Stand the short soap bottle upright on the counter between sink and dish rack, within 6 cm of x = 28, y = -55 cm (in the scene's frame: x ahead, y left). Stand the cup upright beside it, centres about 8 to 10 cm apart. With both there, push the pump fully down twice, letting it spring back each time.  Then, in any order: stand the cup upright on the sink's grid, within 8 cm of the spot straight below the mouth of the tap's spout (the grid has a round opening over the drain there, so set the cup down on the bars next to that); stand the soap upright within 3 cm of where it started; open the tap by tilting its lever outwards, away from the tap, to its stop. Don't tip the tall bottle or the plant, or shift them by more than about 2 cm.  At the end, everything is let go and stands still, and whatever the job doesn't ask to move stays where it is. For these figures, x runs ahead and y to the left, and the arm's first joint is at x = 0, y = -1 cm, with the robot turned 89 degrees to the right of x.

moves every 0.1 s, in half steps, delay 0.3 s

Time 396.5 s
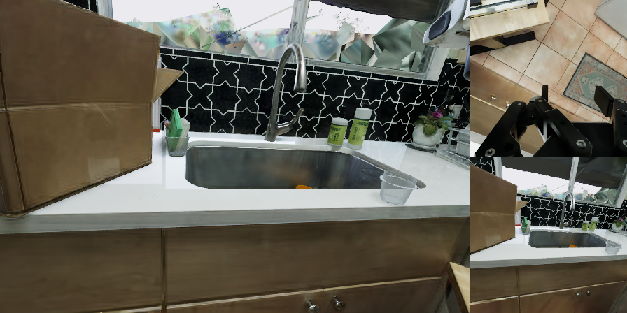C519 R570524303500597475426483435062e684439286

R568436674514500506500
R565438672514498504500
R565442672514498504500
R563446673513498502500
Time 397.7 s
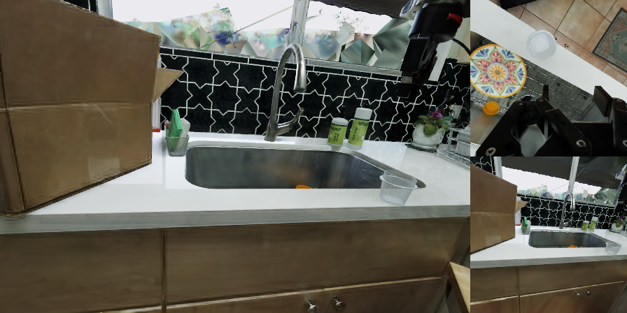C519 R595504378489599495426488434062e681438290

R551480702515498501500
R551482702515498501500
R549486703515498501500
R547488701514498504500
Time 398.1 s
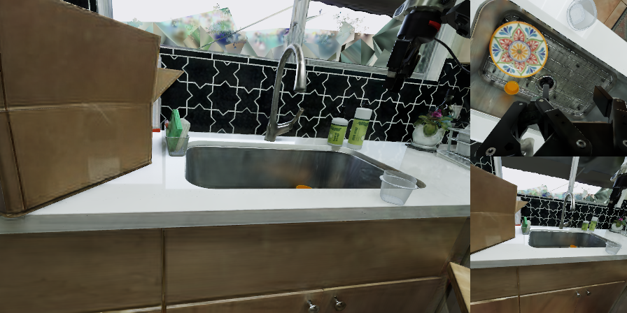C519 R604500405486599502426491434062e673436299

R546490704514498504500
R546494706514500504500
R547496709516500503500
R548502711515498501500
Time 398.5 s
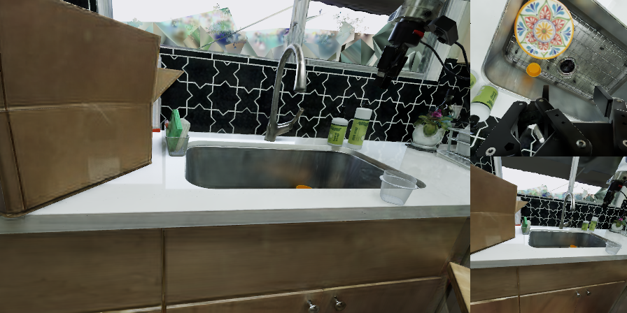C519 R614498436483598510426494434062e661437314

R549504713515498501500
R545506702515498500500
R543508688513496500500
R533508657508496499500
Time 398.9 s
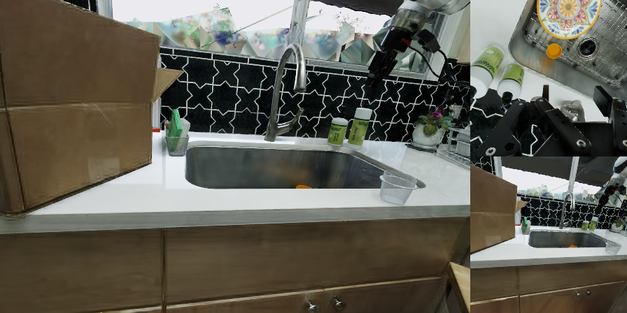C519 R621498460479596517425495434062e652441330

R526504634506494500500
R514502598504494499500
R508498573504494499500
R499498544502494499500
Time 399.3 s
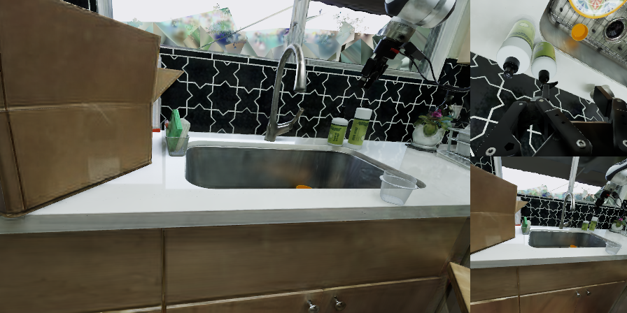C519 R629499487478595524424499435062e646454351

R495494525
R493494513
R495494506
R497496503
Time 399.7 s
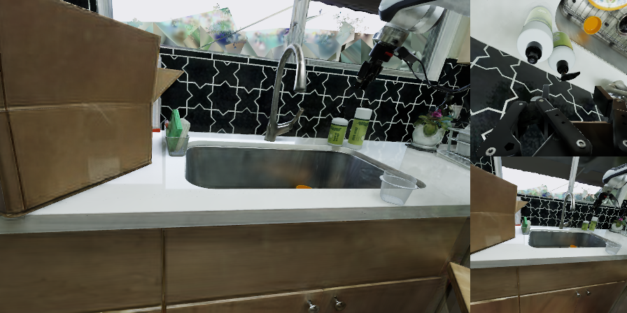C519 R631500495479594525424501435062e647462360

hold
hold
hold
hold
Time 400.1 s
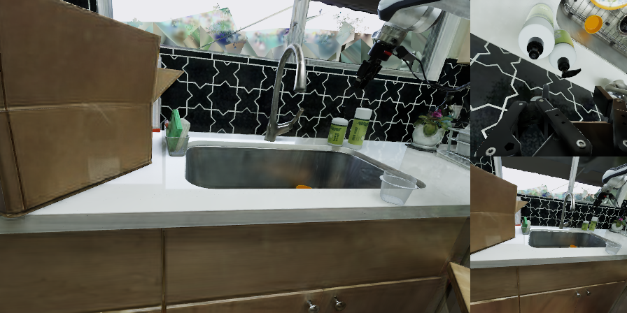C519 R630499496479594525425501434062e647464362

hold
hold
hold
hold
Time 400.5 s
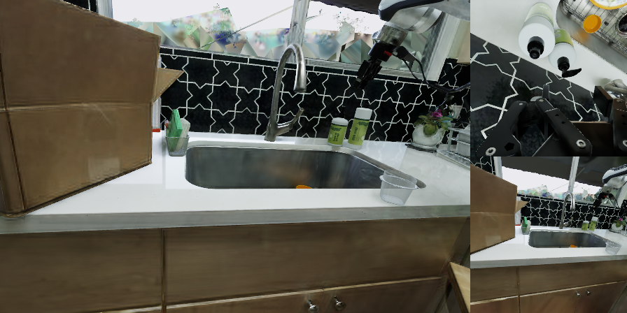C519 R631499497478594525425500433062e648465363

hold
R497504499500508500500
R496508499500514500500
R492518501502534499500
R486528502502552499500
R484538501504570499500
R483540493503580497500
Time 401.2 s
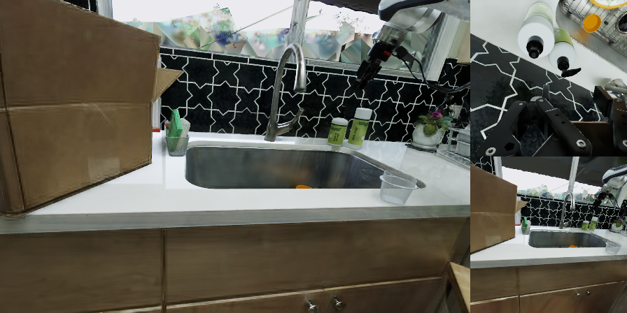C519 R630500497478594526423499436062e647465363

R486542488503586497500
R489540485502590499500
R491540486504590499500
R495540491504590499500
